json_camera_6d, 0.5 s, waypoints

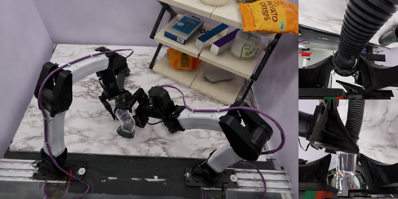R -100 54 864, -79 -11 60, 38 68 63, 81. L -115 56 885, 22 87 44, 88 -37 30, 67. Camera 871, 0 -59 -81
{"right": {"position": [-0.100, 0.054, 0.864], "rotation": [0.472, -0.729, 0.496, 0.382, 0.676, 0.631], "gripper": 0.081}, "left": {"position": [-0.115, 0.056, 0.885], "rotation": [-0.423, -0.317, 0.849, 0.879, -0.370, 0.300], "gripper": 0.067}}

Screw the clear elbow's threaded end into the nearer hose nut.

{"right": {"position": [-0.096, 0.056, 0.860], "rotation": [0.481, -0.708, 0.517, 0.364, 0.698, 0.617], "gripper": 0.085}, "left": {"position": [-0.115, 0.045, 0.890], "rotation": [-0.405, -0.363, 0.839, 0.882, -0.397, 0.254], "gripper": 0.026}}
